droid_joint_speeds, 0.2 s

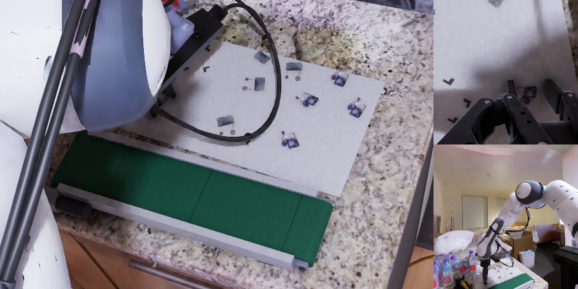R joints -2 36 9 -113 -10 148 -39, 598 81 18, -1 0 -100, -80 60 1, 39. Camera 9 -204 863, 51 19 -84, 10 -98 -16

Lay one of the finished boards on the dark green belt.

[0.00, 0.00, 0.00, 0.00, 0.00, 0.00, 0.00, 0.56]
